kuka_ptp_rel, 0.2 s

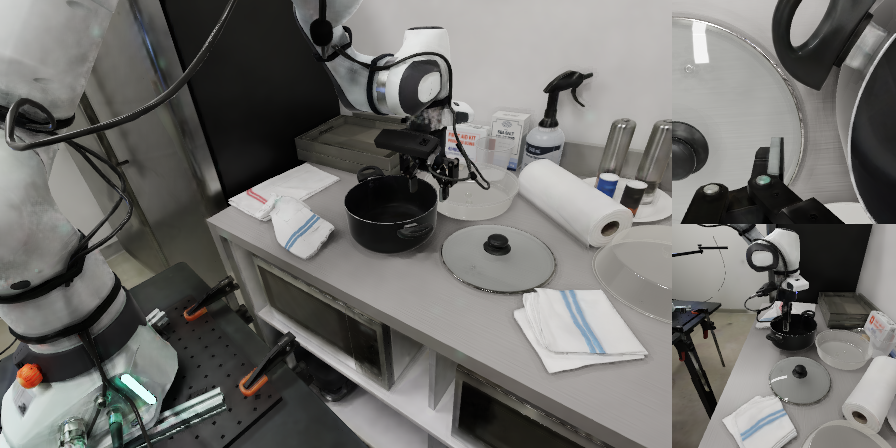R joints -12 41 9 -100 -13 142 4, 663 -41 160, 1 -2 -100, -1 100 -2, 72. Camera 48 -474 605, 51 65 -56, 72 -68 -13

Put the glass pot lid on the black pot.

PTP_REL {A1 -1.19, A2 1.59, A3 -0.07, A4 2.98, A5 0.20, A6 -1.32, A7 -1.75}
GRIP(71.9)
